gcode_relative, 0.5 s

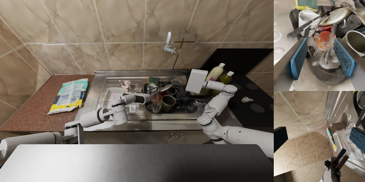R 586 -280 217, 51 85 -16, -31 1 -95, 94. L 500 -65 123, 63 -51 -58, -42 -86 29, 39. Base. Head 0 49. Camera 61 1 663, 66 0 -75, 0 -100 0

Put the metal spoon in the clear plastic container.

T2 G91 G1 X5.5 Y-63.0 Z-53.1 A-4.3 B-10.3 C-6.2 S37.8
M100 (base) 0.3 -0.2 0.0
